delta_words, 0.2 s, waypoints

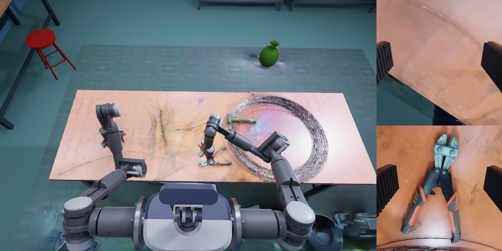R 116 1239 473, 1 100 0, -46 1 89, 73. L -406 1201 537, -1 100 -8, 77 6 63, 74. Camera 1345, 1 87 49, 100 -1 0

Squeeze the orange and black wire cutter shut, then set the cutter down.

R left 11 up 15 near 1 tipleft 1 open 2 L right 1 down 2 near 2
